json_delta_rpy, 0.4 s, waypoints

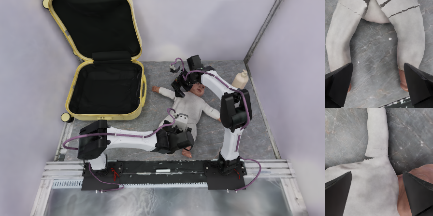R 422 -99 111, 29 57 -77, 86 -51 -5, 87. L 154 -69 94, 72 -27 -64, -35 -94 0, 82. Camera -181 -8 937, 50 1 -86, 0 -100 -1

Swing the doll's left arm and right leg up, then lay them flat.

{"right": {"position": {"x": -99.1, "y": -130.2, "z": 22.1}, "rotation": {"roll": 15.0, "pitch": -12.3, "yaw": -4.2}, "grip": 1.00}, "left": {"position": {"x": 24.1, "y": 75.1, "z": -7.0}, "rotation": {"roll": -1.0, "pitch": 1.2, "yaw": -0.4}}}
